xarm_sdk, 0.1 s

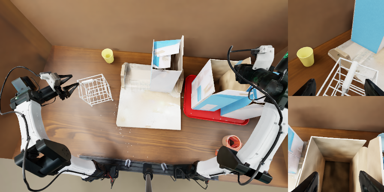R 434 -385 407, 74 0 -68, 0 -100 0, 46. L 430 354 292, 65 -72 -26, -74 -67 0, 54. Camera 140 9 924, 32 0 -95, 0 -100 0
right.set_servo_cartesian([433.9, -385.3, 407.0, 179.8, -47.4, 0.4])
right.set_gripper_position(413)
left.set_servo_cartesian([429.6, 354.4, 292.2, 179.5, -74.8, -47.3])
left.set_gripper_position(486)

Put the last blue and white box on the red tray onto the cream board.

right.set_servo_cartesian([454.7, -341.9, 380.4, 180.8, -43.9, -4.1])
right.set_gripper_position(410)
left.set_servo_cartesian([429.5, 354.3, 292.3, 179.4, -74.8, -47.2])
left.set_gripper_position(494)
